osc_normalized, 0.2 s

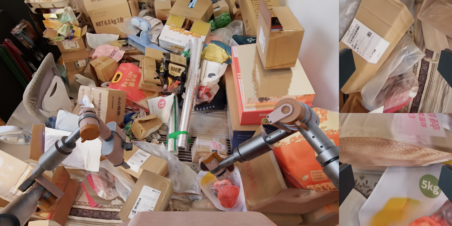R 525 -162 146, 65 -5 -76, -5 -100 2, 78. L 440 226 313, 3 -25 -97, -100 -9 0, 78. Camera 8 24 1074, 67 3 -74, 1 -100 -2

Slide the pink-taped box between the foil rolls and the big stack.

[0.012, 0.011, -0.166, -0.002, -0.006, -0.006, -1.00, 0.000, 0.000, 0.000, 0.000, 0.000, 0.000, -1.00]
